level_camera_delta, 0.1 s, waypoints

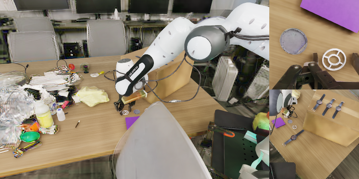R -37 691 786, -1 100 0, -83 -1 -55, 54. Camera 700, 2 55 83, 100 -3 0

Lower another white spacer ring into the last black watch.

R500500500499500500496
